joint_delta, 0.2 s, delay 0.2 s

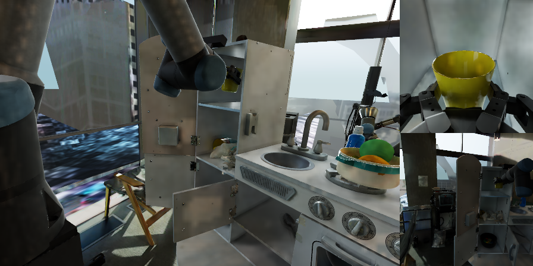R joints -200 -73 126 -210 -85 0, 643 -72 254, 89 -23 -39, -26 -96 -3, 66. Camera -66 -362 235, 84 49 -24, 51 -86 4

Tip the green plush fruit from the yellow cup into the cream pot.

R516624475331508491461
